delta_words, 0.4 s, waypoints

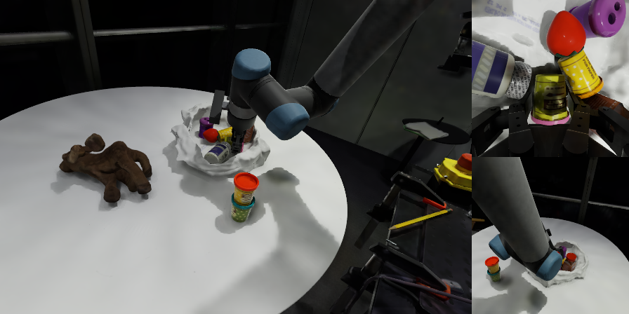R 59 386 647, 3 90 43, 5 -43 90, 47. Camera 420, 8 56 82, 99 -15 0

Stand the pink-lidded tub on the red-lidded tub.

R left 1 up 1 tipaway 0 close 40
